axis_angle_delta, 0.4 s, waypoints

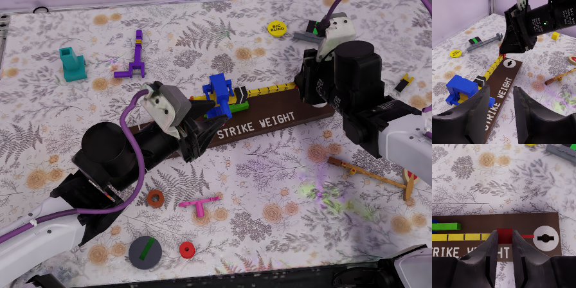R 399 -184 139, 85 23 -48, 20 -97 -11, 16. L 275 3 243, 56 -83 5, -83 -56 0, 26. Camera -47 19 813, 42 -2 -91, -7 -100 -1

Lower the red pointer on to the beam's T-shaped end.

right position: 0.0 0.1 -1.0; rotation: 0.56 -0.06 -0.83 0.3; gripper: 0.0
left rotation: -0.53 0.51 -0.68 0.1; gripper: 2.7
